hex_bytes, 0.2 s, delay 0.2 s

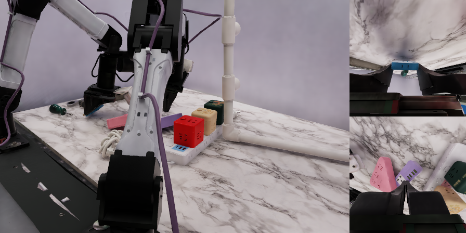R -21 295 896, -6 92 39, 95 17 -27, 0. L -278 343 1010, -18 98 0, -10 -2 -100, 66. Camera 369, 0 34 94, 100 0 0

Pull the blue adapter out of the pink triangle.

8028007FC800800800FFF800800800800800800B51
